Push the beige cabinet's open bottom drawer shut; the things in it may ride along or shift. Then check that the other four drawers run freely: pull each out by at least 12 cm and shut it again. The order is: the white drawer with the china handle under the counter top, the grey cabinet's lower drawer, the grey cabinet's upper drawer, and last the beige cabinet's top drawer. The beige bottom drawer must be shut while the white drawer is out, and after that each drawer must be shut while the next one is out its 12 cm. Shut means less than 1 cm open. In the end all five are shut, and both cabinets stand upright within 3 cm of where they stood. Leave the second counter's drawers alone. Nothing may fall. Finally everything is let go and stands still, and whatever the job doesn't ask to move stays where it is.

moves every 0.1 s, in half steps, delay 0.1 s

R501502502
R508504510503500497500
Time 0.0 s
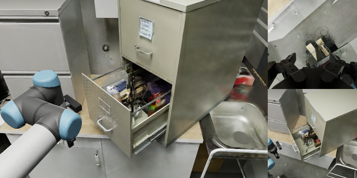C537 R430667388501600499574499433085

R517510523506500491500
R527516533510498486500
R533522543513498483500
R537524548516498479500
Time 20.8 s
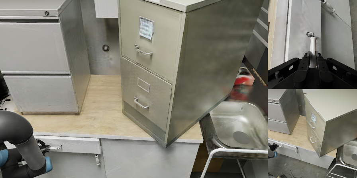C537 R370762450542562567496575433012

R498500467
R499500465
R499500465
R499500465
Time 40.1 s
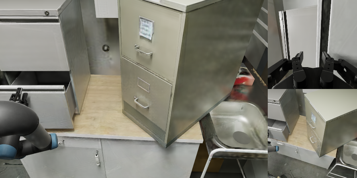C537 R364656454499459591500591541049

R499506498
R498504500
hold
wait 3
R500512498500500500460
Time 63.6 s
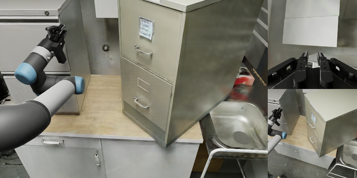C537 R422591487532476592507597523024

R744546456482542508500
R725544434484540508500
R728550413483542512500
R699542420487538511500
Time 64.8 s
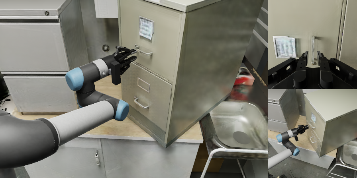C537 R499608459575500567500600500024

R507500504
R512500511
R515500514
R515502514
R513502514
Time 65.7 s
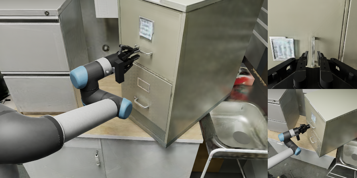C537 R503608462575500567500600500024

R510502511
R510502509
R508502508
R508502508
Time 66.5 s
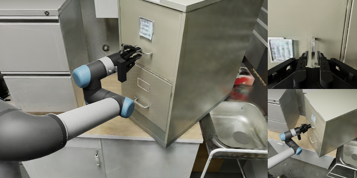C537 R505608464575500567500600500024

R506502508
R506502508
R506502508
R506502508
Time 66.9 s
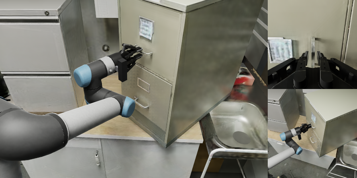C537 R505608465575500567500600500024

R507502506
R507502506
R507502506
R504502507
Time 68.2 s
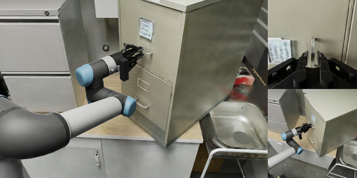C537 R507608466575500566500600500019

R500500500500500500494
R498500500500500500488
R498500500500500500493
R498500500500500500487
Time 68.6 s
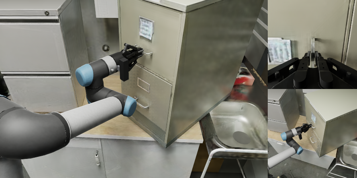C537 R507608466575500566500600500009

R498500500500500500491
R497500497500500500491
R497500497500500500491
R490500491
R484500488
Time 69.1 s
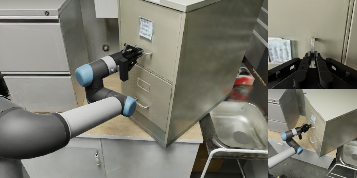C537 R506608465575500566500600500009

R478500480
R477500478
R473500477
R473500477
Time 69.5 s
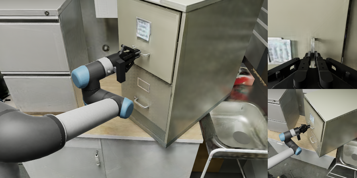C537 R502608462575500567500600500009

R473500477
R471500474
R475500477
R475500477
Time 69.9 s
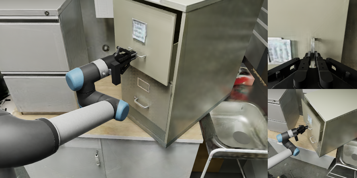C537 R498608458575500567500600500009

R475500477
R473500477
R473500477
R473500477
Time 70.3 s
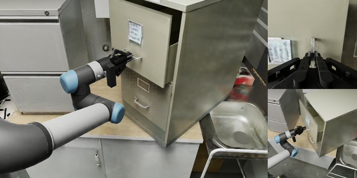C537 R493608454575500566500600500009

R473500477
R476500480
R483500485
R485500486
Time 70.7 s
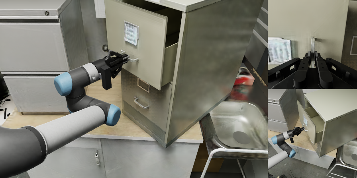C537 R490608451575500566500600500009

R485500486
R481500485
R483500485
R485500486
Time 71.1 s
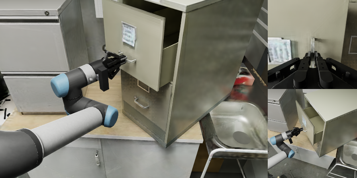C537 R488608449575500566500600500009

R486500488
R488500489
R488500489
R488500491
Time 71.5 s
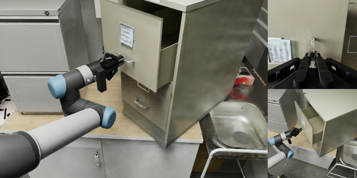C537 R486608447575500567500600500009

R490500491
R490500491
R490500491
R492500492
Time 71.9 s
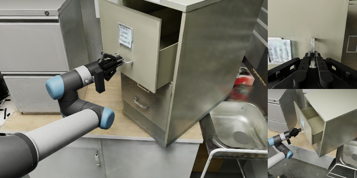C537 R485608446575500566500600500009

R493500494
R493500494
R493500494
R491500494
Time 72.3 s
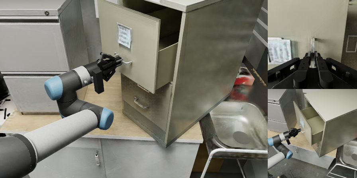C537 R484608446575500566500600500009

R491500494
R491500494
R493500494
R493500494
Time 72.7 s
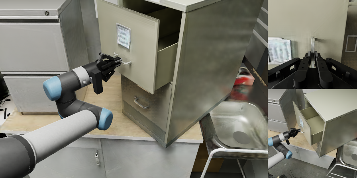C537 R483608445575500566500600500009

R493500494
R491500494
R493500494
R495500495
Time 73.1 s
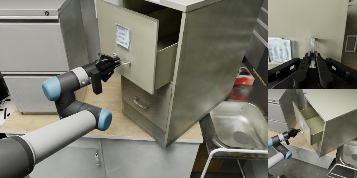C537 R482608444575500566500600500009

R497500497
R497500497
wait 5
R500500500
R503500503
R508500508
R513500514
R520500517
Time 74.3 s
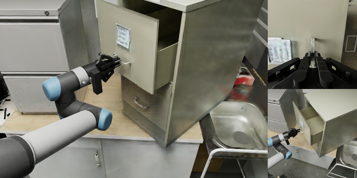C537 R484608446575500566500600500009

R523500522
R525500523
R525500523
R525500523
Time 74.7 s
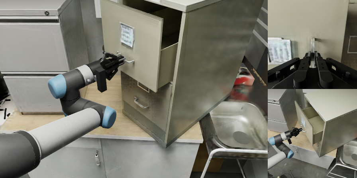C537 R488608449575500566500600500009

R522500520
R524500520
R523500522
R527500525
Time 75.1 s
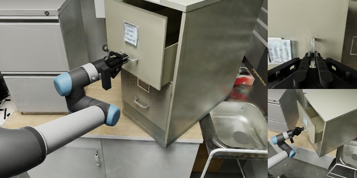C537 R492608453575500566500600500009

R527500523
R525500523
R522500520
R522500520
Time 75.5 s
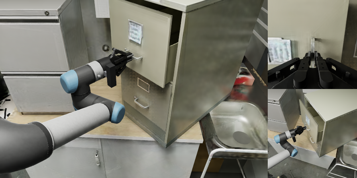C537 R496608456575500566500600500009

R523500522
R527500525
R527500525
R525500523
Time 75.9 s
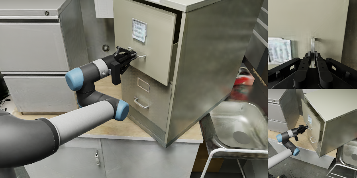C537 R500608460575500566500600500009

R522500520
R518500517
R518500517
R516500516
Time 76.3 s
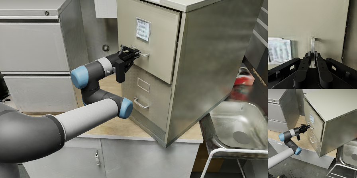C537 R504608463575500566500600500009

R515500514
R512500511
R508500508
R507500506
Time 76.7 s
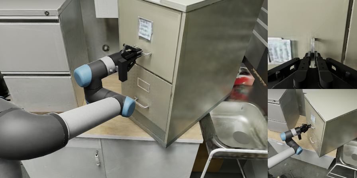C537 R506608465575500566500600500009

R505500505
R505500505
R505500505
R503500503500500500519
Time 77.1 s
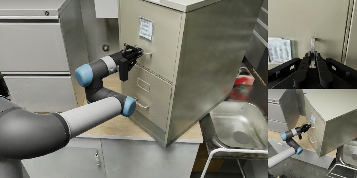C537 R506608466575500566500600500009

R501500502500500500519
R501500502500500500519
R501500502500500500511
hold
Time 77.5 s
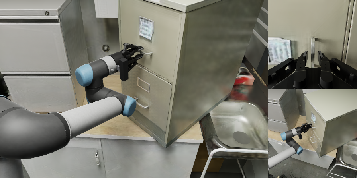C537 R507608466575500566500600500028

hold
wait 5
R495500495500500500532
R490500489500500500532
R482500483500500500540
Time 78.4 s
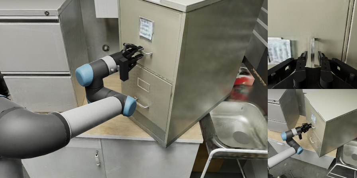C537 R506608465575500566500600500040

R476498480500500500540
R480496483500500500534
R475484477500500500522
R468472471500500500510
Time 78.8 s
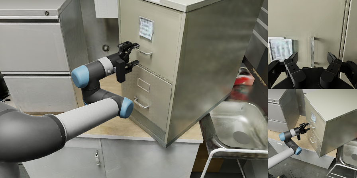C537 R503608463575500566500600500084

R451456457
R443448449
R444450451
R454458460
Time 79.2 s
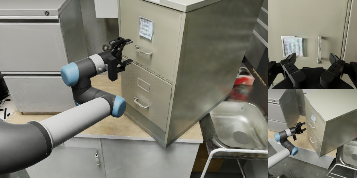C537 R494599455575500566500600500084

R473478477
R486492488
R497500497
hold
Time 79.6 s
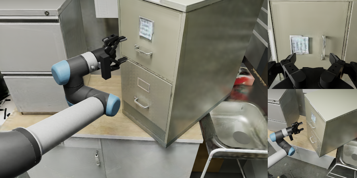C537 R491597452575500566500600500084

hold
hold
hold
hold
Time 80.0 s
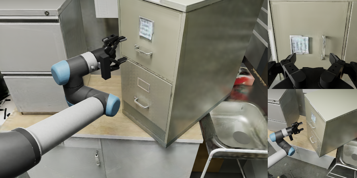C537 R491596452575500566500600500084

hold
hold
hold
hold
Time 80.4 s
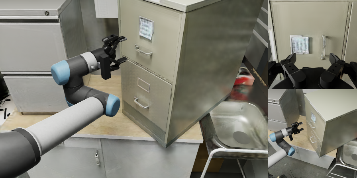C537 R491596452575500566500600500084

hold
hold
hold
hold
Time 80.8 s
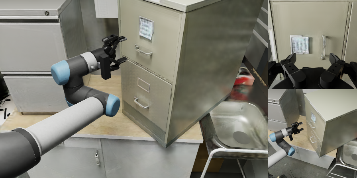C537 R491596452575500566500600500084

done
